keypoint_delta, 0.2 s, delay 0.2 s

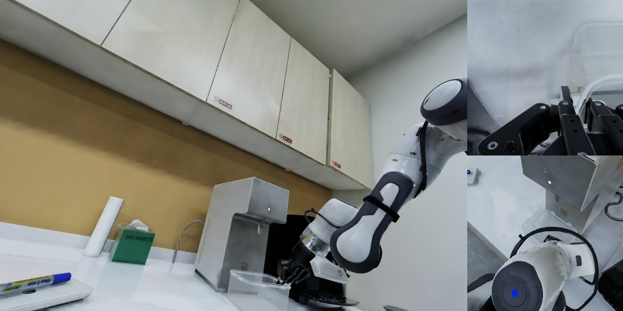R 190 130 745, -36 81 46, -85 -8 -52, 14. Camera 194, -8 -36 93, 98 -22 0

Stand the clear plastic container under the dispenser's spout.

R500502501488499492511501505
